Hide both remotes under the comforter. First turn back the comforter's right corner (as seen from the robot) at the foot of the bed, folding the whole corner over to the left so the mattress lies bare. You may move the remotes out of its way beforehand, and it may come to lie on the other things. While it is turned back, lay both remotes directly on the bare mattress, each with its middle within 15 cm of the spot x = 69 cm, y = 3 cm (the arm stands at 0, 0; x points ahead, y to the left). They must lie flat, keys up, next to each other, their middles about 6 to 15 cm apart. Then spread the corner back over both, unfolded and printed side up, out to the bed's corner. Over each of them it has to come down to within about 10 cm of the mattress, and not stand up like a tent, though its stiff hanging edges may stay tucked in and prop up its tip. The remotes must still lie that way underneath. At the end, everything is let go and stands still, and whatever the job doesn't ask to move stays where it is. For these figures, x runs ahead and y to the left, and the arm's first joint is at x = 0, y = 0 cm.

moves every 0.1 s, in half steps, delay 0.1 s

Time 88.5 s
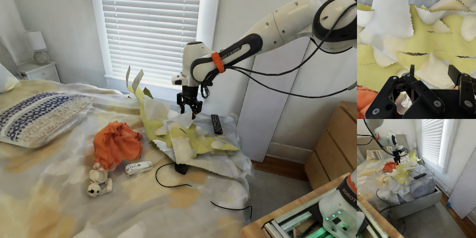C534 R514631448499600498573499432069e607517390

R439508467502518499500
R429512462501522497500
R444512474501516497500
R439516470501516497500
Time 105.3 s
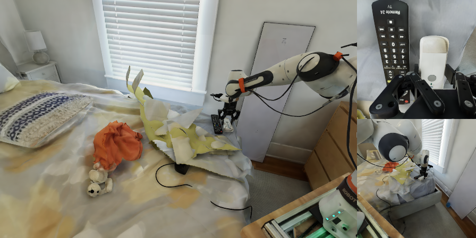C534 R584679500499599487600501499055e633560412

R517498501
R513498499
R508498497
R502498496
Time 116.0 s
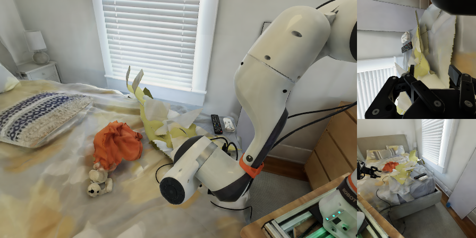C534 R532640387538548579482588455070e578511341

R483476487520492521500e507488470
R484478489518490517500e506490472
R483480492514490515500e507490477
R485482495512490511500e506492482
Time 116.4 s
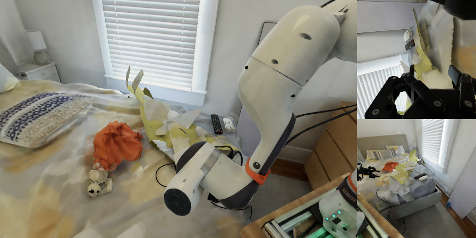C534 R531638384534545582473589462070e578510337

R485482498510490508500e505492485
R486484500508490505500e505494490
R487486501507490503500
R487486501506490501500
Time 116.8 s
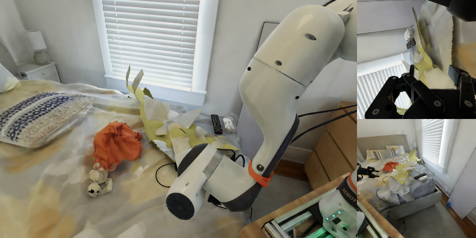C534 R531637383532544584470589465070e578510336

R487488501506490501500
R487488501506490501500
R488488500506492501500
R493492500
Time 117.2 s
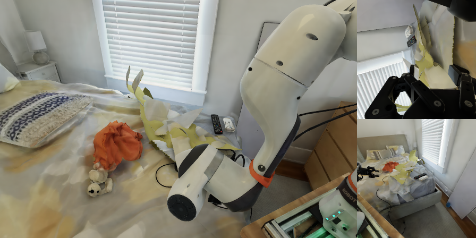C534 R530637383530543585470589465070e578509336

R497496499
hold
hold
hold
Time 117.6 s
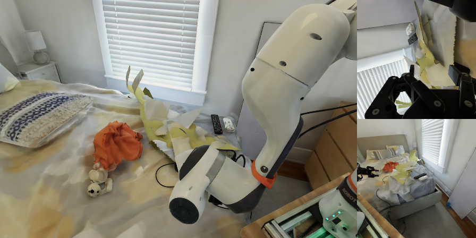C534 R529636383528542586471589466070e579509335

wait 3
R503530508498500501495
R507560515498500501495
R510580520
R509602522497502499495
R509614525497502499495
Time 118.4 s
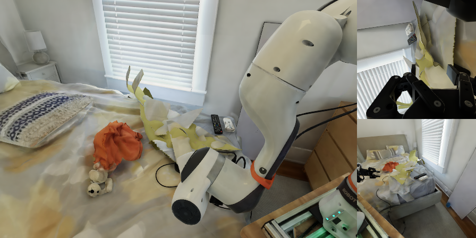C534 R531640385528541587471590467064e577512335

R503612524
R500610526
R497604525
R494594525
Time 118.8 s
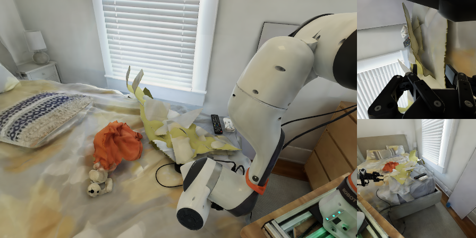C534 R534653389528541587471590467059e571519337

R493572519
R493562519
R493554519
R494550520
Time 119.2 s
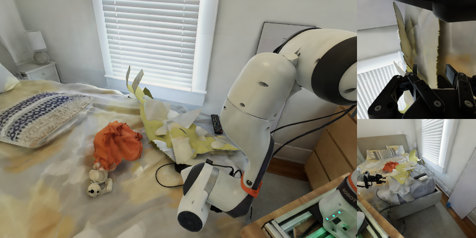C534 R535661392528540587471590468059e568525338

R495544515
R494542513
R496540512
R496540512
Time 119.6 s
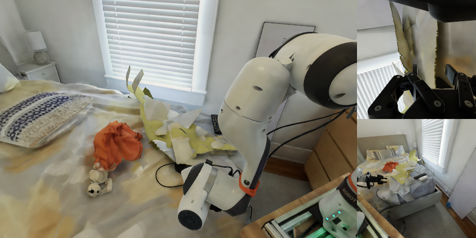C534 R535663394528540587471590468059e567527339

R497540514
R497542514
R496540512
R495536508
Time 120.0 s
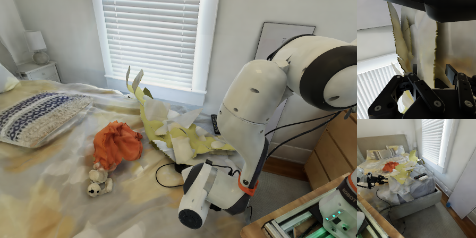C534 R536665396528540587471590468059e566529340

R494532506
R492530503
R494528501
R494528501
R494528501
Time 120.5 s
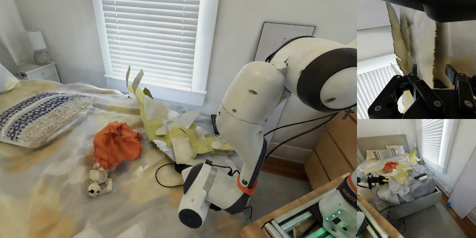C534 R536666397528540587471590467059e566530340

R495524503
R497518502
R497510499
hold
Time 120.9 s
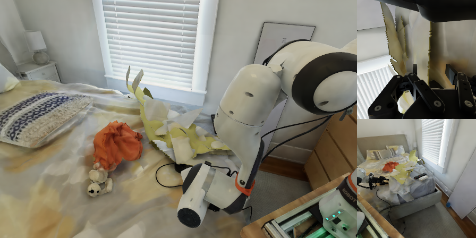C534 R535670397529542586470589466059e565532341

R500498496
R500496496
R501494497
R502494499
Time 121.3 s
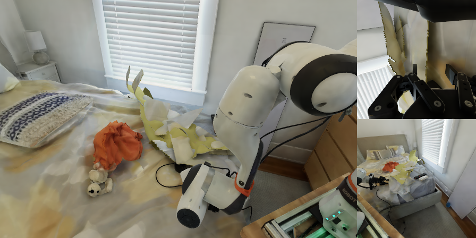C534 R535670397528542586470589466059e565532342

R503494501
R503494501
R503494501
R503494501
R503494501
R506492513
R511488526
R514486538
R520484547
R521484548
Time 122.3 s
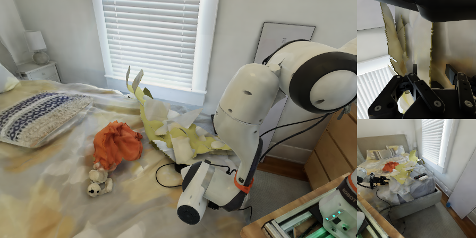C534 R536669400529542586470589467059e565532343

R520486544
R515490528
R513482520504496495488
R511472517511496491488
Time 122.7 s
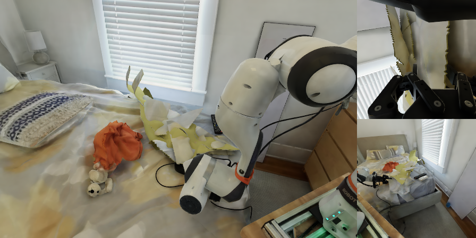C534 R538667407529541586470590468058e566530346

R510464515520496487484
R507454515525496484493
R504464510522496486460
R503480508514498489460
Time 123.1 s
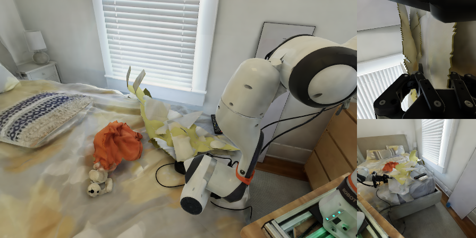C534 R539663409530534589473593474038e566530345

R501492506509498492464
R503498508505500492474
R503498508505500492481
R501498506505500492481
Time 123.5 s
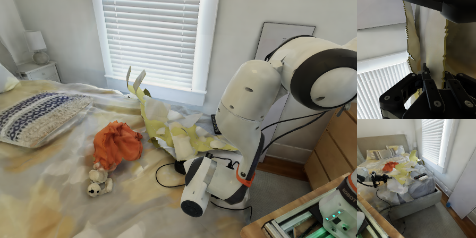C534 R539661409530531590475594477019e566530343

R501498506504500495481
R501500506
R501500506
R501500506
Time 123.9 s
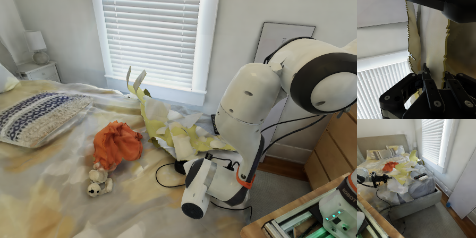C534 R539661409529528591477595478018e565531342

R501498506
hold
R493500497
R491500496
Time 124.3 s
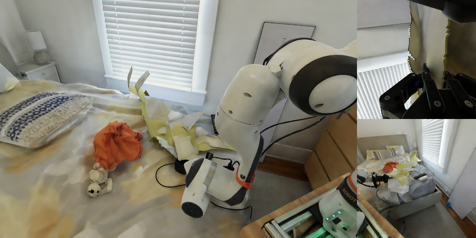C534 R541661410531527591478595479018e565532342

R491500496
R491500496
R491500496
R491500496
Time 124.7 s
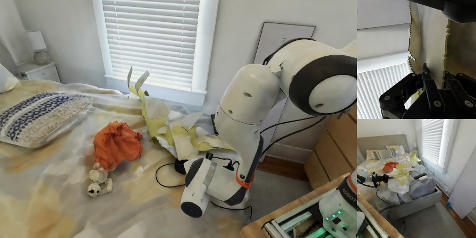C534 R540661410531527591478595479018e565532342

R492500495
R493500497
R496500500
hold
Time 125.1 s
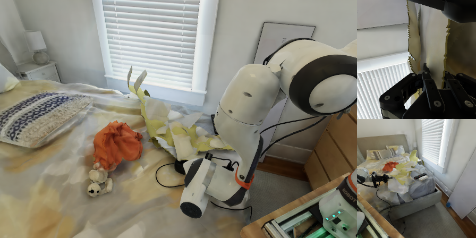C534 R540661409531528591477595478018e565532342

hold
hold
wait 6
R510468513507500507490
R523440526514500515490
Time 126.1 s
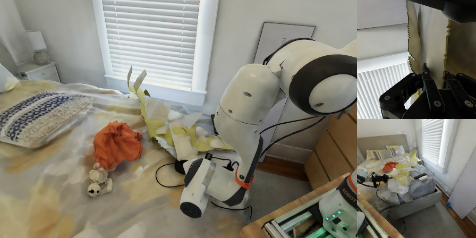C534 R540661409531528591477595478018e565531342

R535412537518500517490
R545394545518500517490
R550386549512500511490
R551384548509500506490
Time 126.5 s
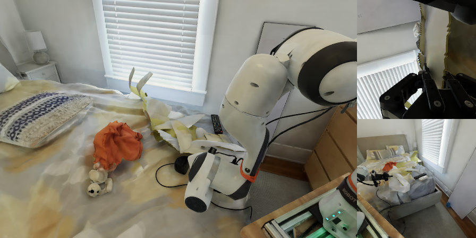C534 R543652413530525592470594484018e568525342

R554384549
R557386549
R557390549
R556394548
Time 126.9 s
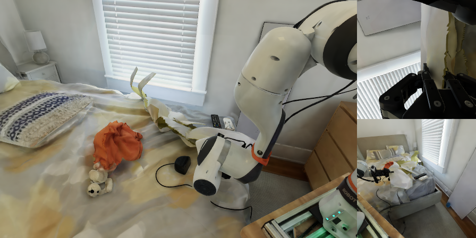C534 R549637420530522593467594488019e576513343

R554398544
R553400543494496499490
R552400541494496499490
R550402542496496500490
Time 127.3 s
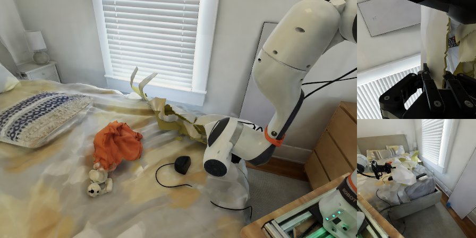C534 R557624428531521593468594490019e587503345

R550402542496494500490
R549404540496494500490
R549406540496494500490
R548406539496494500490
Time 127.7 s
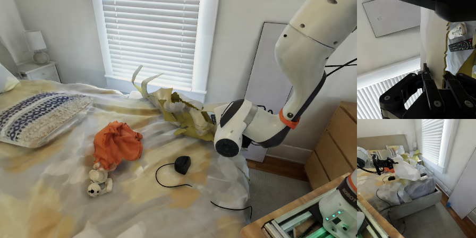C534 R566611436531521593468594490019e600494345

R531432523496494500490
R514458508494496501490
R501480494496496500490
R495494489496496500490
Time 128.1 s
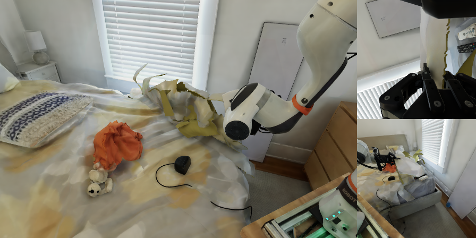C534 R571601441531521593467594489018e610489345

R495500489
R495502489
R495500489
R496498490
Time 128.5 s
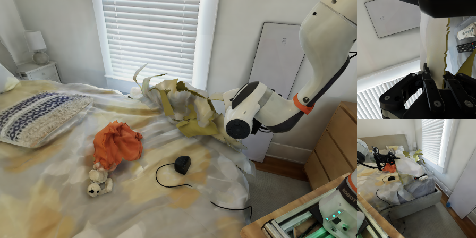C534 R571601440530523593467594488018e612488344

R499498494
R502498496
R504498500
R504500500
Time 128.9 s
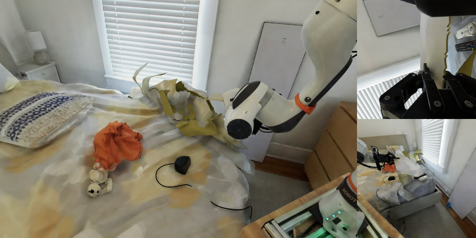C534 R570600440529523593468594487018e612488344

R504500500
R504502500
R504502500
R504502500
R504502500
R504502500
R504502500
R484502482
R462504462
R450516451
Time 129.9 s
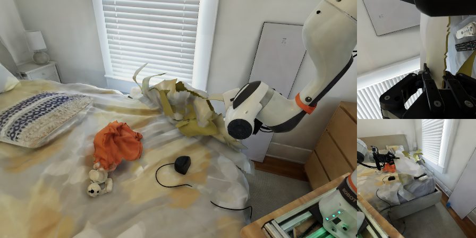C534 R570600439528523593468594486018e612488344

R444528448499502498490
R477544479
R509556511502506496490
R538564538503508498490
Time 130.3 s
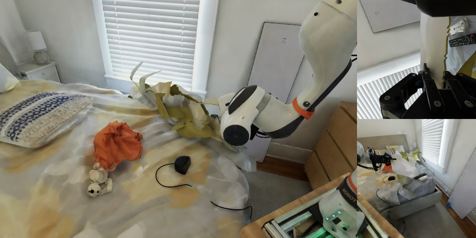C534 R563603433526525593468593484018e610489342

R553568552502508499490
R561570561501508502490
R564570561499506503490
R560566559498506504490
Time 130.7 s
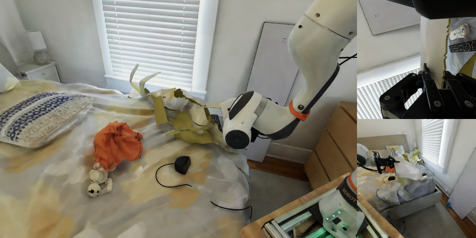C534 R570610439528524593469594485018e605491346

R552566550
R544562541
R529552527
R523548521
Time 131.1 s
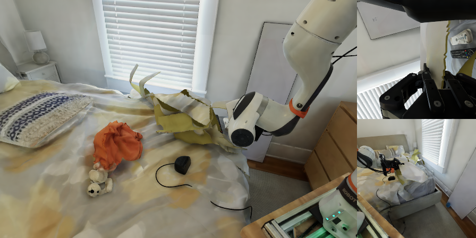C534 R577615446528524593468593486018e603493350

R521546518
R522546519
R522548519
R523548518494502499490
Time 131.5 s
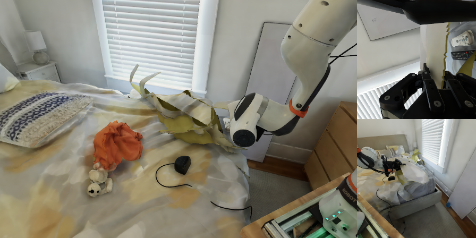C534 R579616448528524593467593486019e602494351

R521548518494502499490
R520550516493502497490
R518548514493502497490
R514546510493502497490
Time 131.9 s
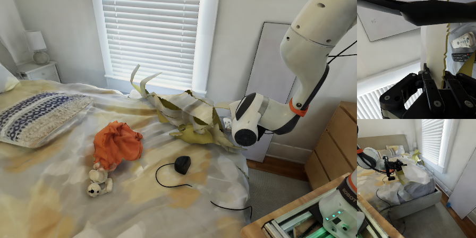C534 R582618450528524593467593486018e601495352

R511544507494502499490
R508544505494502499490
R507542503494500499490
R507542503494500499490
